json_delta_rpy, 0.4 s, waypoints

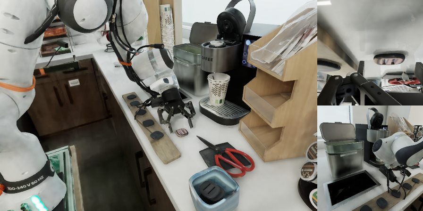R 507 -12 17, -12 -75 -65, 99 -17 1, 74. Camera 206 -551 478, 32 81 -49, 91 -42 -9

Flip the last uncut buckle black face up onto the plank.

{"arm": {"position": {"x": 0.5, "y": 0.1, "z": -3.2}, "rotation": {"roll": -0.2, "pitch": 1.1, "yaw": -0.6}, "grip": 0.87}}
